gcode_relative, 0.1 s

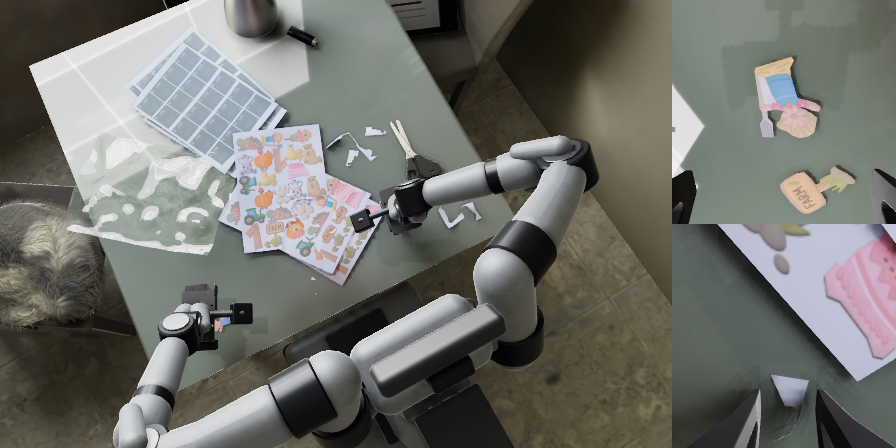R 280 -159 17, 0 0 -100, 99 -15 0, 27. L 264 318 56, 1 0 -100, -91 41 -1, 86. Camera 33 128 1391, 21 -11 -97, -46 -89 0

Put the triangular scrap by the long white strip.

T1 G91 G1 X0.4 Y0.1 Z-1.8 A0.0 B0.0 C0.0 S26.7
T2 G91 G1 X0.0 Y0.0 Z0.0 A0.0 B0.0 C0.0 S87.7
